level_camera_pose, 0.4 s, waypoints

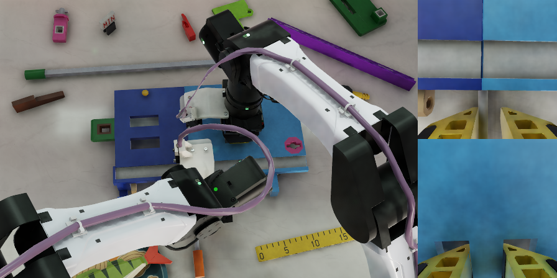R 79 819 388, -3 100 0, -9 0 100, 21. L 11 836 263, -4 91 42, 99 -1 11, 17. Camera 859, 4 91 41, 100 -4 0
R520705347497600500491500600021 L503709316496591542599499511017

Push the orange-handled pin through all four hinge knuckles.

R520705347497600500491500600000 L502709315496592539600500510017
